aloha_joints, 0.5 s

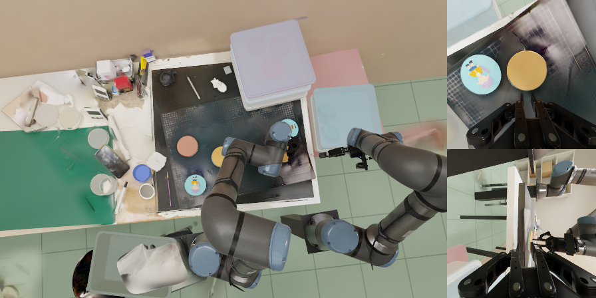R joints -118 -124 -123 -83 147 115, 323 -318 17, -1 96 -27, -2 27 96, 28. L joints -116 -110 -118 -42 90 92, 399 -93 23, 0 0 -100, -88 47 -1, 21. Camera 177 140 1418, 17 -2 -98, -16 -99 -1
[-2.027, -1.922, -2.059, -0.725, 1.575, 1.604, 0.25, -2.065, -2.165, -2.141, -1.453, 2.574, 2.008, 0.32]

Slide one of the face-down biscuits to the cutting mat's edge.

[-2.030, -1.933, -2.061, -0.712, 1.576, 1.602, 0.24, -2.067, -2.173, -2.141, -1.445, 2.572, 2.007, 0.31]
